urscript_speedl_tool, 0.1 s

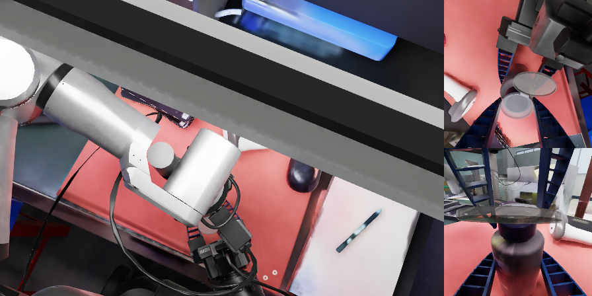R -37 944 101, -37 9 93, 93 -1 37, 55. L -36 872 99, -1 100 1, -73 0 -68, 47. Camera 1045, 0 97 22, 100 0 0

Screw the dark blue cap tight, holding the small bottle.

speedl(in_tool([0.000, 0.000, 0.000, 0.00, 0.00, 0.00]), a=5) # right
rq_move(221) # right
speedl(in_tool([0.000, 0.000, 0.000, 0.00, 0.00, 0.00]), a=5) # left
rq_move(153) # left
